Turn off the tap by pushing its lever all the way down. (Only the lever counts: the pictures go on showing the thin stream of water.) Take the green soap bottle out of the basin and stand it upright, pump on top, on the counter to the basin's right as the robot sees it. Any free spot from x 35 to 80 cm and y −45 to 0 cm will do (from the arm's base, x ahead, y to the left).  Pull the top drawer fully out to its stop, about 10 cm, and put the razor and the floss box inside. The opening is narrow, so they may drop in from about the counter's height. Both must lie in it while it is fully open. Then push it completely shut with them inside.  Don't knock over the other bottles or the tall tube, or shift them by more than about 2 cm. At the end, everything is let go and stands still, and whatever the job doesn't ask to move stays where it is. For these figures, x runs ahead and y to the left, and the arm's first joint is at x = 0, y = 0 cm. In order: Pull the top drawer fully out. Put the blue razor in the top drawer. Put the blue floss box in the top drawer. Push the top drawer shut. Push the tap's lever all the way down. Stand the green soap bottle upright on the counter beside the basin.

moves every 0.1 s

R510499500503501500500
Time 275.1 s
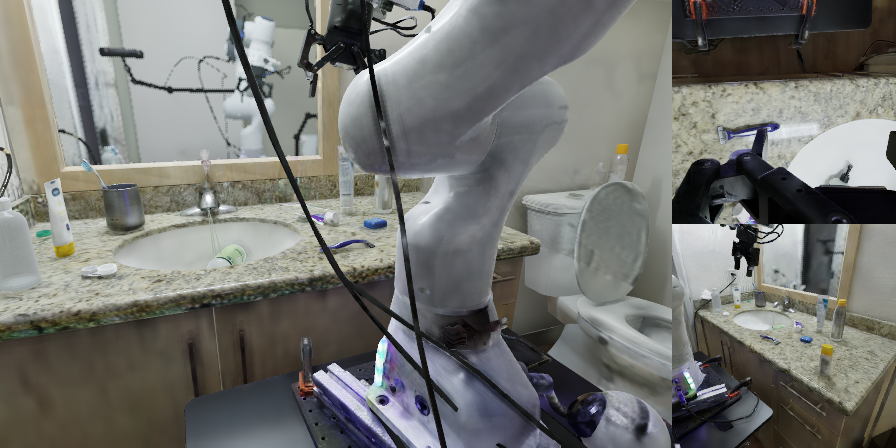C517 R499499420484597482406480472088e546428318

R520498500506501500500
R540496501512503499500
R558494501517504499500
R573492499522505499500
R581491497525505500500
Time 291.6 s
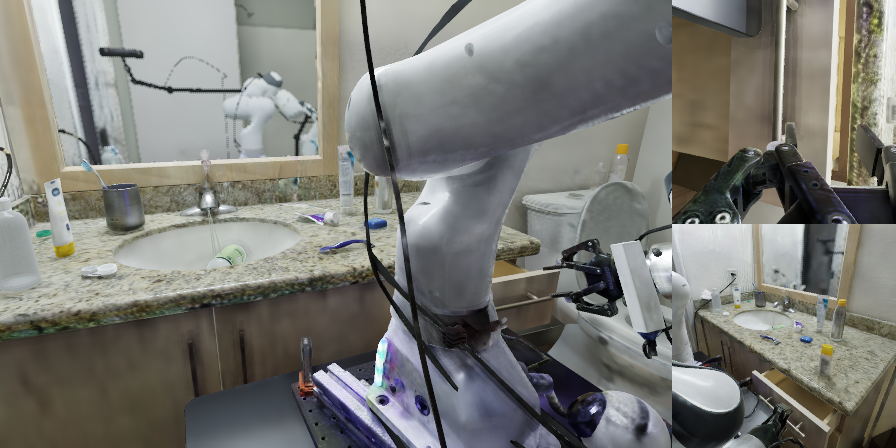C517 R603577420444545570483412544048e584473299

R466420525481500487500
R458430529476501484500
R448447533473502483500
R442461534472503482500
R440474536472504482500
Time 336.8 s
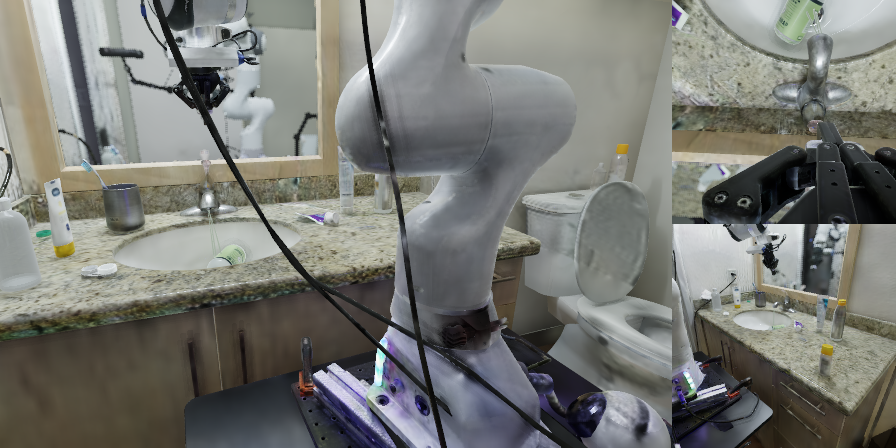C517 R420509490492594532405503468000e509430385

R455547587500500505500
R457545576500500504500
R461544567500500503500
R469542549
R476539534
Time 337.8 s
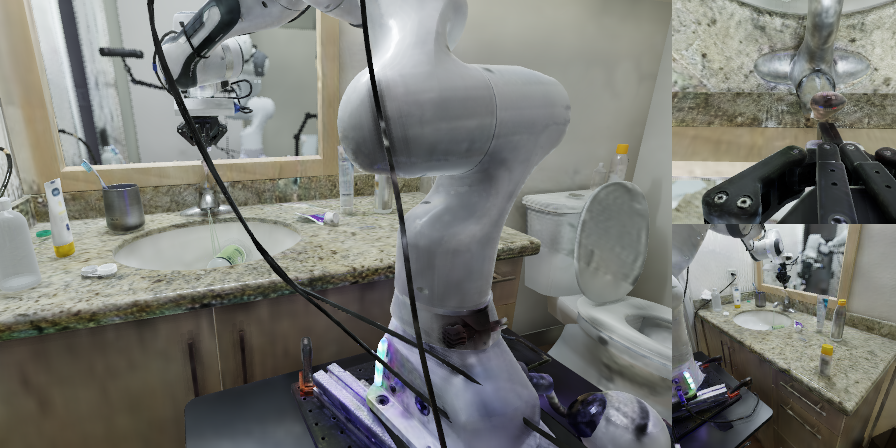C517 R409533512489595531405500468000e498451408

R506514479
R509514478
R511517475
R512519475
R512521475
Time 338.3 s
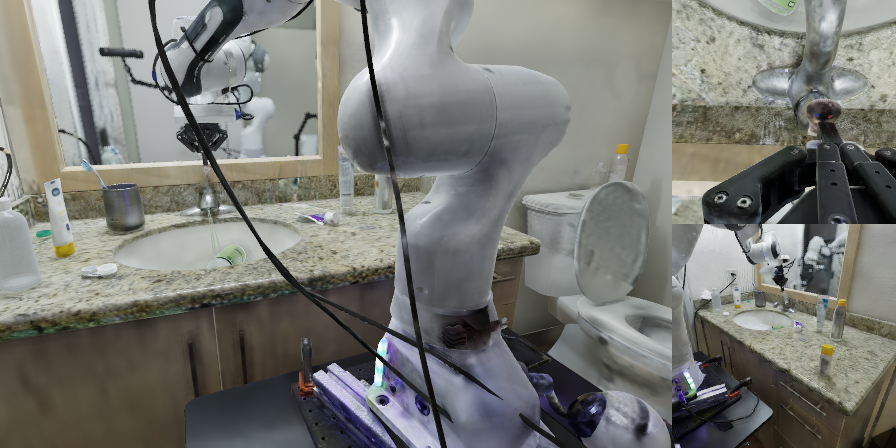C517 R411536506489594532406500467000e500446405

R511520478
R510520481
R508519484
R507518487
R506518488
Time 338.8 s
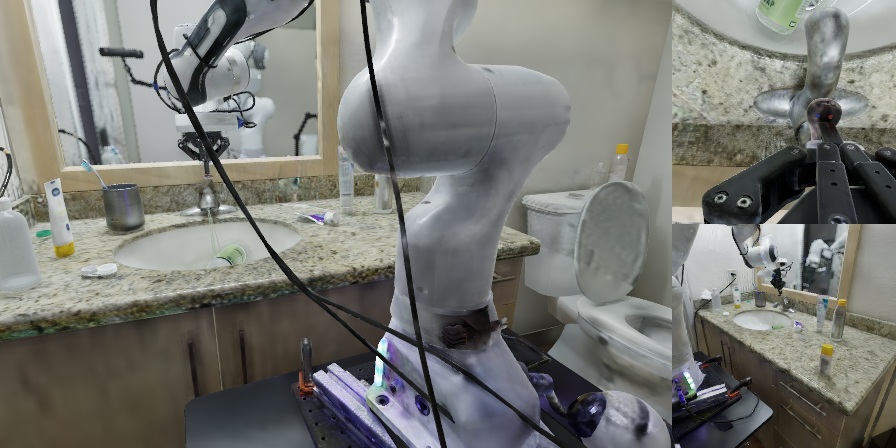C517 R413540502489594532406500467000e501444403

R505517489
R505517490
R505517490
R504516491
R504516491
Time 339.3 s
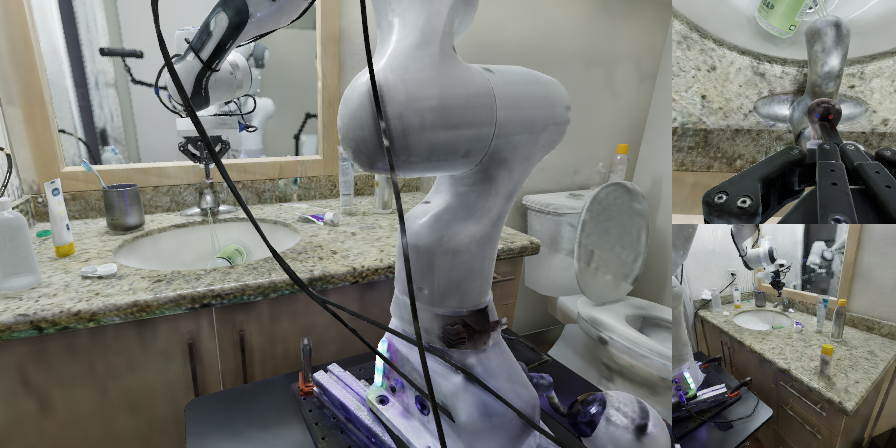C517 R414542501488594533406500467000e501443402

R504516491
R504516491
R504516491
R504516492
R504516492
R504516492
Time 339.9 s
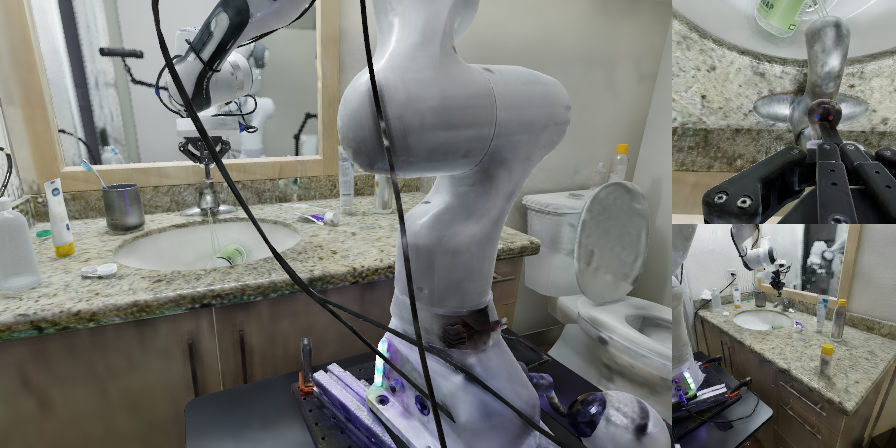C517 R414542501488593533406499467000e501443402

R504516492
R504516492
R504506490498501499540
R505496489498501499540
R505487486499502500540
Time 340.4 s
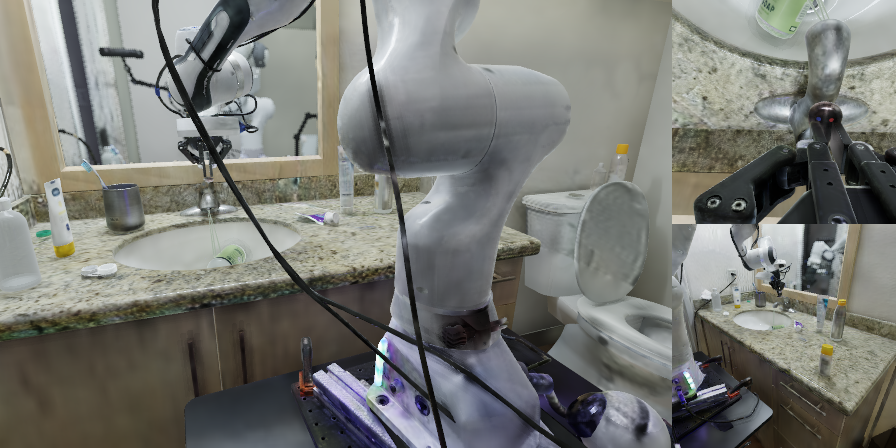C517 R414541500488594533406500467016e502442401

R505478484499503500540
R504483479501508501540
R505492473503512501540
R506515460505515501540
R508533452507517501540
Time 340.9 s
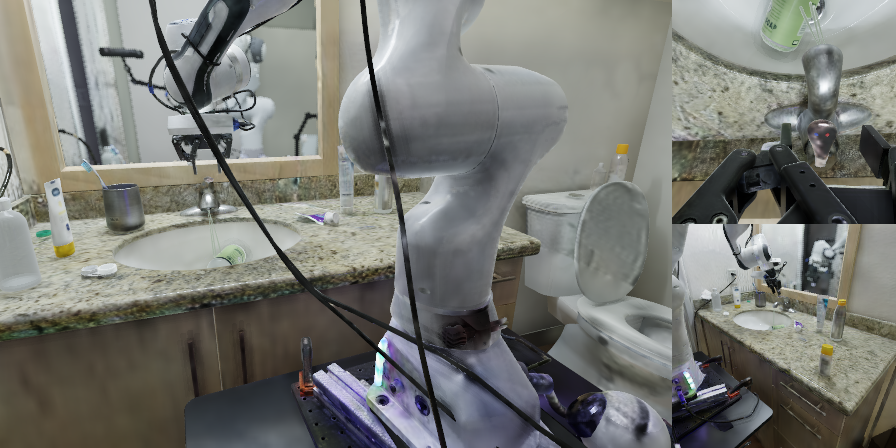C517 R417541492493593537402501479059e502438395

R508548445508516502533
R509555441507514503524
R510556444507514503515
R510554449507514503507
R507548463507514504500
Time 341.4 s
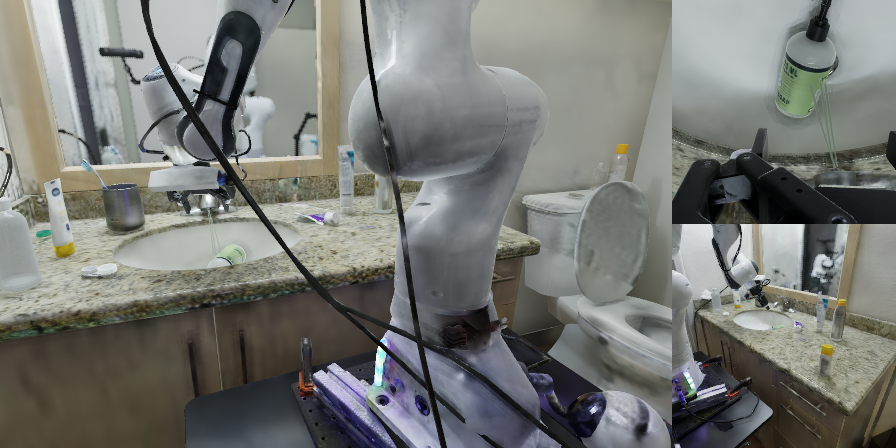C517 R422563471502589546400503499088e495437389

R503545475506513504500
R498549498505510504500
R494554517503507504500
R489553531502504503500
R484550540501502503500
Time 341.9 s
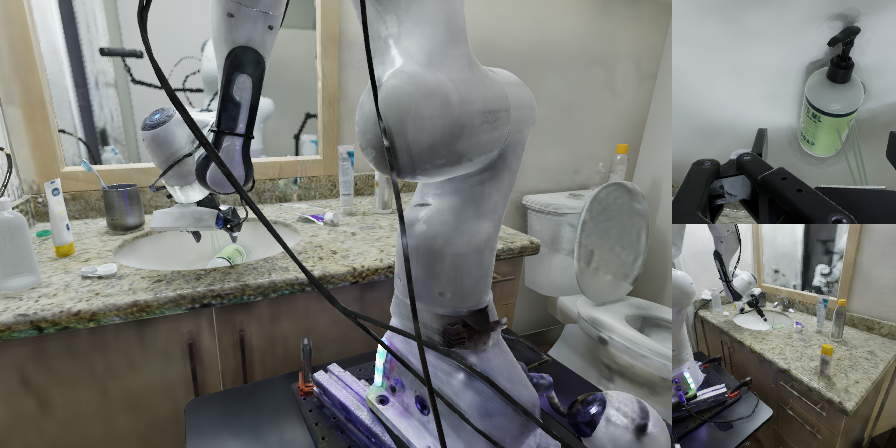C517 R427580469508586550401502512088e488442391

R480540538501500503500
R478531532501499503500
R479520522501498503500
R481512515501498503500
R482506510501498503500
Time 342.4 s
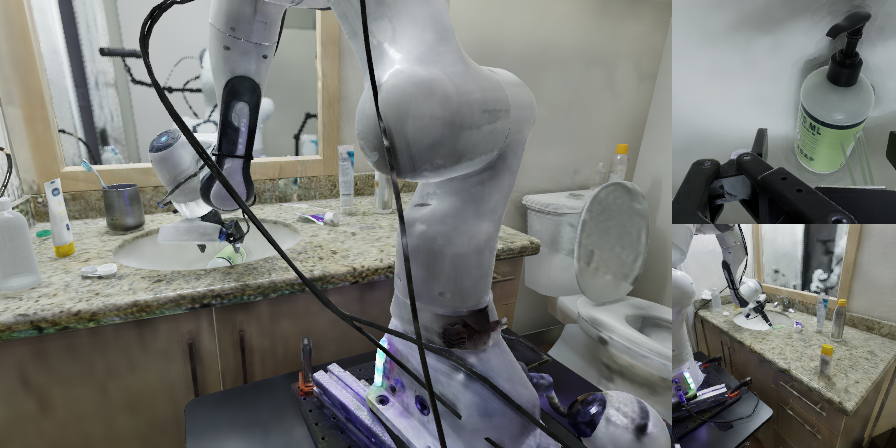C517 R425588477509586550401502513088e483451397

R484504508501498503500
R485504506501498503500
R486504506501498503500
R488505505
R492504504
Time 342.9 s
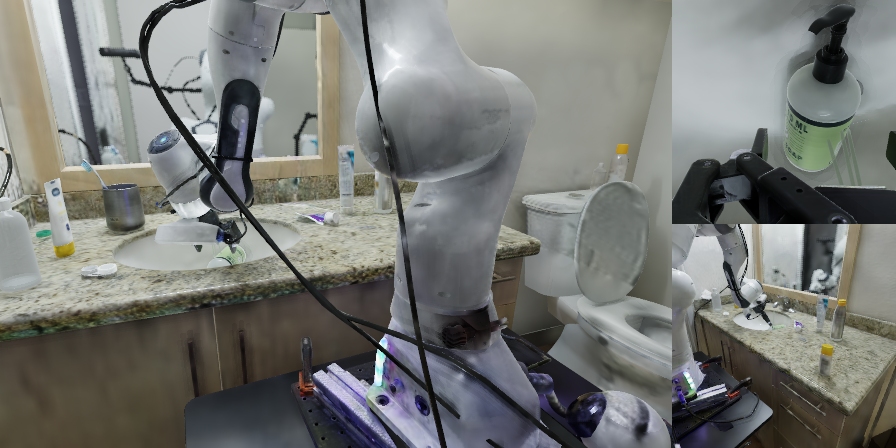C517 R422589478506586551401500512088e482452398

R495503502
R498501501
hold
R501498499
R501498499
R501498498
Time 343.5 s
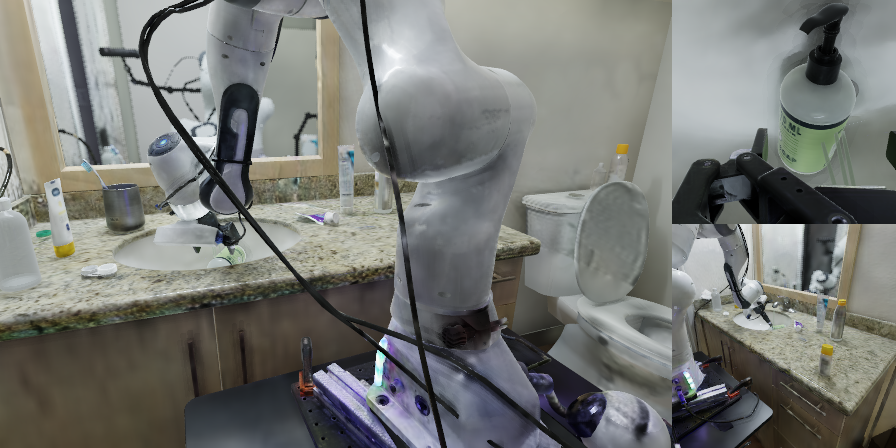C517 R421590479505586551401499511088e482454398

R501498498
R501498499
R502498499
R502498499
R502498499
R502498499
R502498499
R502498498
R502499498
R502499498
R502500498
R502500498
R501500498
